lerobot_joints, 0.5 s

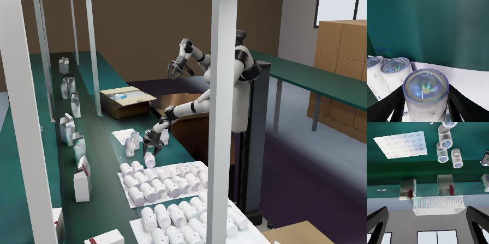R joints 48 78 111 -140 22 -67 -90, 281 -248 385, 58 2 -81, 0 100 3, 89. L joints -49 24 -73 -85 -21 50 -44, 517 98 69, 36 9 -93, -93 11 -35, 47. Camera 905 1708 853, -32 -88 -34, -94 34 0
{"right_j1.pos": 47.5, "right_j2.pos": 78.0, "right_j3.pos": 111.1, "right_j4.pos": -139.7, "right_j5.pos": 21.9, "right_j6.pos": -66.6, "right_j7.pos": -90.3, "right_grip.pos": 99, "left_j1.pos": -48.5, "left_j2.pos": 24.4, "left_j3.pos": -73.3, "left_j4.pos": -85.1, "left_j5.pos": -21.3, "left_j6.pos": 50.3, "left_j7.pos": -43.6, "left_grip.pos": 53}

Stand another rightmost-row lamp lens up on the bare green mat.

{"right_j1.pos": 47.5, "right_j2.pos": 78.0, "right_j3.pos": 111.1, "right_j4.pos": -139.7, "right_j5.pos": 21.9, "right_j6.pos": -66.6, "right_j7.pos": -90.3, "right_grip.pos": 99, "left_j1.pos": -44.8, "left_j2.pos": 29.8, "left_j3.pos": -65.6, "left_j4.pos": -90.9, "left_j5.pos": -13.7, "left_j6.pos": 41.8, "left_j7.pos": -41.2, "left_grip.pos": 37}
